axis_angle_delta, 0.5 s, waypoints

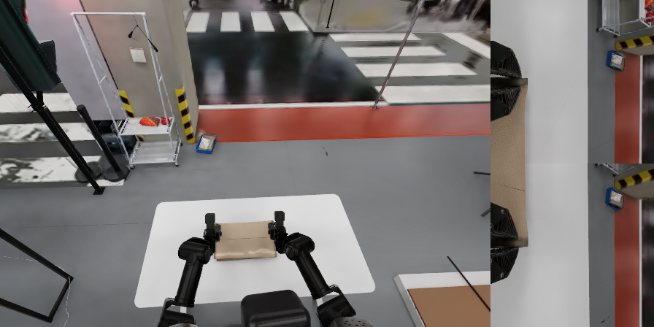R 628 -111 75, 75 2 -66, 1 -100 -1, 9. L 624 219 73, 75 -1 -67, 0 -100 1, 9. Camera -47 67 1281, 69 -2 -72, -2 -100 0

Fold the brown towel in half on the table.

right position: 2.0 0.1 -5.2; rotation: -0.11 0.99 0.06 3.8; gripper: 0.0
left position: 1.9 -0.2 -5.2; rotation: 0.13 0.99 0.11 4.4; gripper: 0.0
